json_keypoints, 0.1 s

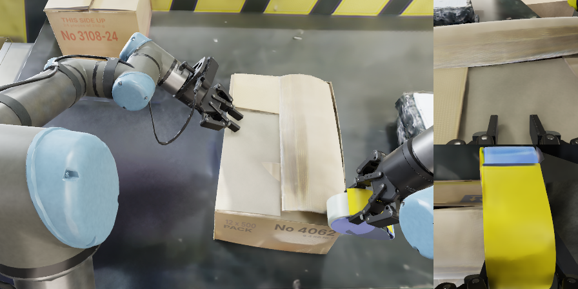R 295 -285 265, -2 35 -93, -99 13 7, 56. L 576 -82 180, -21 -79 -57, -97 26 0, 36. Camera 3 0 855, 59 -4 -80, -2 -100 3
{"right": {"points": [296.9, -327.9, 377.4, 332.1, -290.2, 262.6, 257.3, -280.5, 267.8]}, "left": {"points": [601.3, 13.5, 248.0, 548.7, -74.5, 179.8, 602.4, -88.9, 179.6]}}

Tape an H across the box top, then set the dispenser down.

{"right": {"points": [298.6, -314.6, 373.4, 314.2, -271.4, 261.1, 278.6, -266.9, 263.6]}, "left": {"points": [601.1, 13.7, 248.2, 548.2, -74.2, 179.8, 602.4, -88.7, 179.7]}}
